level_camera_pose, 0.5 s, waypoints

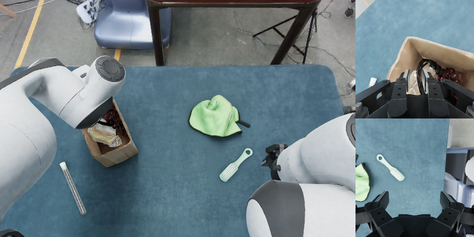R 214 572 71, -2 100 -2, -2 -3 -100, 85. L -309 731 331, -48 87 7, 60 27 75, 22. Camera 876, 0 92 39, 100 0 0
R554643268498600498498497400085 L423683333452587507560527575022

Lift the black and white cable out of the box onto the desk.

L422692334451587507560527576022
